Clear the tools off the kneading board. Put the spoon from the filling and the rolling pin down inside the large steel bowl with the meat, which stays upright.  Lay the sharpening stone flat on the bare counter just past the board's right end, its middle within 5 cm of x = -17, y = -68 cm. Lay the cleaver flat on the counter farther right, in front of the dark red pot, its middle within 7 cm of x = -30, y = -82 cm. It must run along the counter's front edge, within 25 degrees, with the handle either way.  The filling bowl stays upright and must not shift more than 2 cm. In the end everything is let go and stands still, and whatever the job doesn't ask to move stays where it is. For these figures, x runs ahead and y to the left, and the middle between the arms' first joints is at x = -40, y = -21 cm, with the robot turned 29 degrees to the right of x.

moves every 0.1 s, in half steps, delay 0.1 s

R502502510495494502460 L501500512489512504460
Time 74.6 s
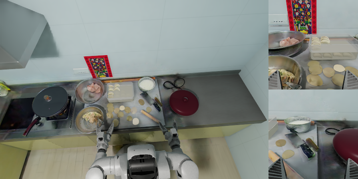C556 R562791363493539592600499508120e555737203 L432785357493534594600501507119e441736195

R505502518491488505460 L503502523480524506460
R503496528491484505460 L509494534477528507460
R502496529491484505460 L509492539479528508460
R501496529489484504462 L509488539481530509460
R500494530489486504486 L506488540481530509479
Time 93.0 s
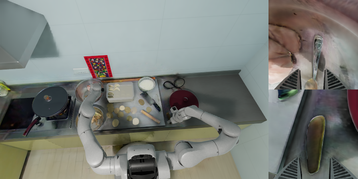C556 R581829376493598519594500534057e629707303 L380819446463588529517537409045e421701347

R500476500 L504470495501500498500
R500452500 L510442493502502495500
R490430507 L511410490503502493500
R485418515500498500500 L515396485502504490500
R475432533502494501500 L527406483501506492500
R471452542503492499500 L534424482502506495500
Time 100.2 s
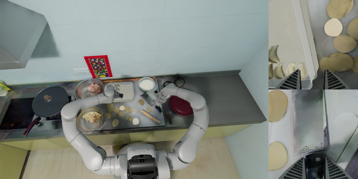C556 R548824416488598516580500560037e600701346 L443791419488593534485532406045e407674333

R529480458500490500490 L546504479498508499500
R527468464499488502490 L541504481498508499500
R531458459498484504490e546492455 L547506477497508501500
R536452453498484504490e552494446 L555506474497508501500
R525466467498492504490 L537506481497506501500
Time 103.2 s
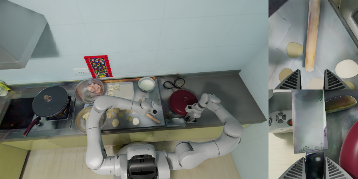C556 R615815373480597488500512599037e629704303 L516797388498596526449522417045e449677346

R556512501 L545514478496506500500e541498496
R562512503 L547512482498508499500
R548512499502502501490 L537510486498506499500
R540510498 L530510487497506501500
R532508501 L526508490
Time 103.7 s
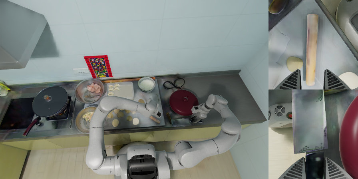C556 R628817373480597490499510599037e629705305 L525799384499597524445520419045e457678346

R528506501 L522506490
R522506499 L517506492498502499500
R515504500502500501490 L511506494
R513504501 L511504496500502500500e511492494
R510502502 L511504496e514490493
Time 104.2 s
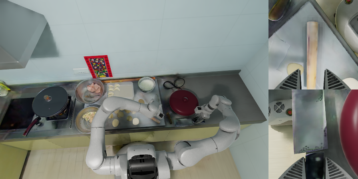C556 R635818373479597491499509600037e628706307 L529801381499597523444519419045e461678345

R509502500 L509500500
R507502503 L508502501500502500500
R509502504 L507502499
R507502503 L507502499
L504502500
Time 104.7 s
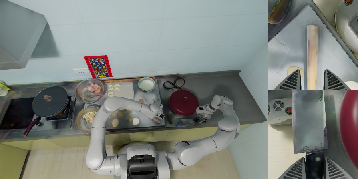C556 R638819373479597491499509600037e628707308 L531801381499597524443519420045e463677344

hold
R497498503
R497498503
R497498503
R497498503
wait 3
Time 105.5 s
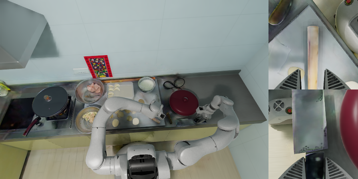C556 R637819374479597491499509600037e628707308 L531801381500597524443519420045e464678344

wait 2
R502514505505500498490 L499528508495502502500
R504526511512500499490 L496558518492502503500
R507522505507500499490 L499548513
R505520502504500500490 L501542507497502501500
R505522502505500498490 L500544509497502501500
R504520500 L500544509
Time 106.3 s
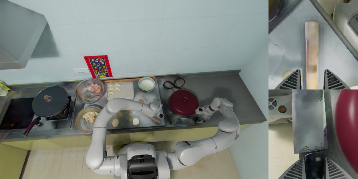C556 R638824377479598499500501600037e628708306 L530813384497598520441514420045e466684345

R504512495 L503524503
R503512497501500498490 L503520503
R504514500 L502520505
R504516495 L500522504
R505514493500498500490 L503518503e500526504
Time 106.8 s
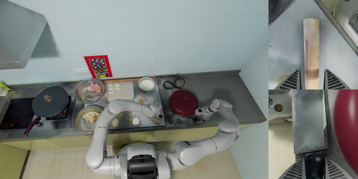C556 R638826377480598500501500600037e628709305 L530819385498598519441514420045e467689346

R502508496 L501512503e498522504
R502508496 L499512497
R503508499 L497510503
R503508499 L498510505
R502508496 L500510504
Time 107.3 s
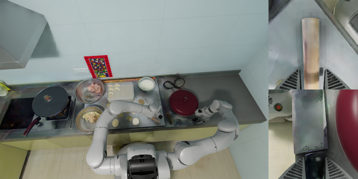C556 R638828377480598501500499600037e628710306 L530821386498598519441514420045e467692347

R502508496 L501510503
R501506498 L501508503
R501504498 L501504503
hold
hold
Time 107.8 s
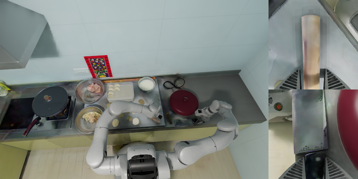C556 R638829377480598500500500600037e628710306 L530823386498598519441514420045e468693347

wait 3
R500500500500500500522 L500500500499500502460
R500500500500500500522 L500500500499500502460
R500500500500500500521 L501498498500500500471
R501502498500500500505 L500498500500500500472
L498500499499500502472
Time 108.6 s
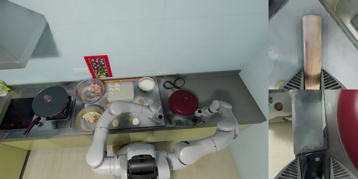C556 R638829377480598500500500600057e628710306 L531823387497598519441514420029e468693347

hold
hold
R500488496496500498500 L497470501
R496474494494500499500 L495440502
R495466496494500499500 L480430511503498497490
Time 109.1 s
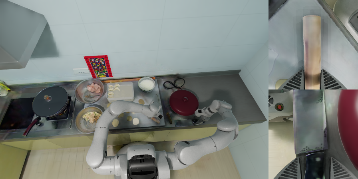C556 R638827376480598498500502600057e628709306 L530818386497598518441513421029e466690347

R495468496494500499500 L461436520506494496490
R495470498494500499500 L450440524505492498490
R491472496494502499500 L444446528505492498490
R484472497494502499500 L440452528506492496490e429474504
R481470498494500499500 L435456528507492494490e423478501
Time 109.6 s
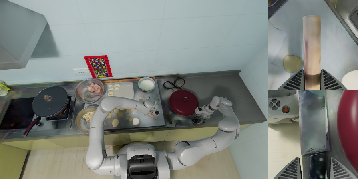C556 R636821375480598493500507600057e628707307 L521806390498598522444517419029e456681347

R487480499 L454472521505494498490
R485484500497502501500 L453474523505494498490
R477484497496502500500 L446470524505492498490
R473482497 L433466529506490496490
R481486498 L454476521505494498490
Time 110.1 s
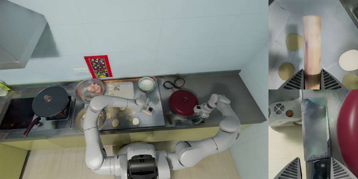C556 R632816374480597490501511599057e628705306 L508799395500597526449522417029e442676346

R481490498498502499500 L452480520503494497490
R475492498 L441478524505494498490
R470490498498502499500 L430474530505494498490
R481492498 L455480522503496497490
R483492499498502499500 L455484522503496497490
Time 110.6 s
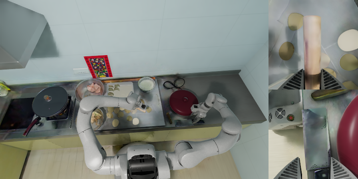C556 R625814374480597489502512599057e629704305 L494794400500596529453526415029e429673343

R482492496 L443486525505496498490
R476492496 L430482530505494498490
R484494497 L453486523504496500490e459504484
R494496499 L453488523503496499490e461508485
Re499490506 L443496521502494496490
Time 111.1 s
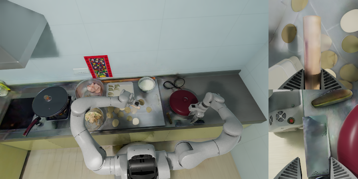C556 R621812374479597488503513599057e629703304 L481791406500595533456529415029e419672338

Re499490508 L430496526503494497490
R500496504 L453492518
R501498503 L454492521503496499490
L442494527504496500490
L429494532504494500490
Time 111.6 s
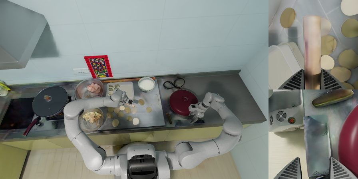C556 R621812373480597488503513599057e629702304 L467791410500594534459531414029e409673334

L451492522
L450492524503496497490
L438494527503496497490
L425494531504494500490
L450494524503494499490
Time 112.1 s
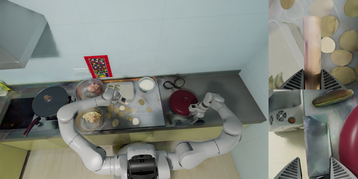C556 R621812373480597488503513599057e629702304 L451790417500593537463534414029e401674328

L451494522503494499490e474516484
L439496525e469520480
L426502524503494499490
L449502517
L448500519503496499490
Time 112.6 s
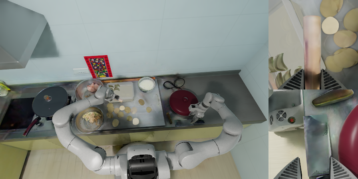C556 R621812373480597488503513599057e629702304 L439789421499592538466536413029e396677324

L438498527503496499490
L425498531503494499490
L449498521
L448498519503496499490
L437498525503494499490
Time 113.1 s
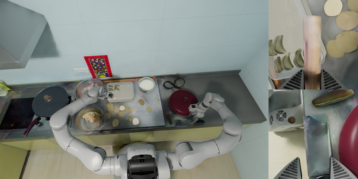C556 R621812373480597488503513599057e629702304 L425789427499592540469538413029e392679321

L424500528504494500490
L450502520e488518493
L449502517503496499490e488518493
L437504520501494498490
L423504525501494498490
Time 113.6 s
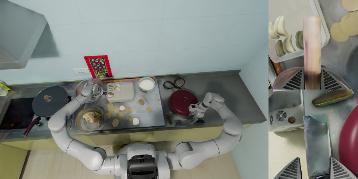C556 R621812373480597488503513599057e629702304 L410789432498591542472540413029e390681319

L449498521
L450500520503496499490
L439498524504494500490
L427500527504494500490
L450500520
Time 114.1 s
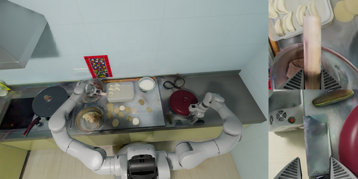C556 R621812373480597488503513599057e629702304 L397789438498590544476542413029e390683320

L450502520503496499490
L444504523
L439506524501496498490
L454506519501496498490e506522516
L468516514e503524512
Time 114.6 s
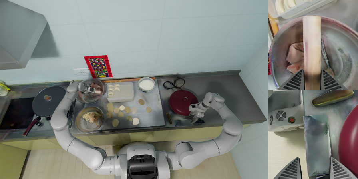C556 R621812373480597488503513599057e629702304 L384788443497589546479545413029e391685323

L473534501
L479530502
L487518505
L489514504
L491512505502498501490
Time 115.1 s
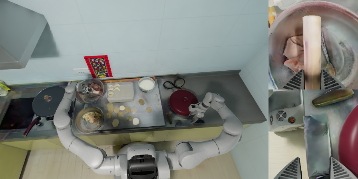C556 R621812373480597488503513599057e629702304 L378794444497589546479544413029e392690326

L493510506
L492510503
L488510503
L489508504
L495506502
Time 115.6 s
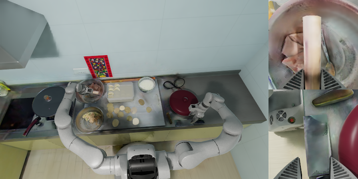C556 R621812373480597488503513599057e629702304 L377796445496589546480545413029e393691327

hold
hold
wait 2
L498530505
L497552507501500498490
L499558502
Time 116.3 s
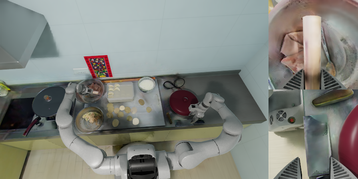C556 R621812373480597488503513599057e629702304 L376801446496588547480546413029e394693328

L500548500
L502540501
L502534501
L502528501
L502520501
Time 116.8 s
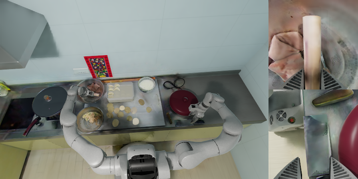C556 R621812373480597488503513599057e629702304 L375810447497588547480545413029e397699332

L502516501
L502514501
L502514501
L502512501
L502512501
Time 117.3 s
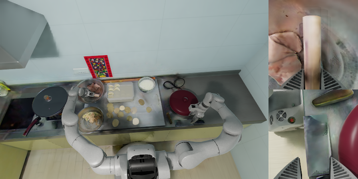C556 R621812373480597488503513599057e629702304 L375813447497588547480545413029e399701333

L502512501
L502508501
hold
Le493504495
Le492502494
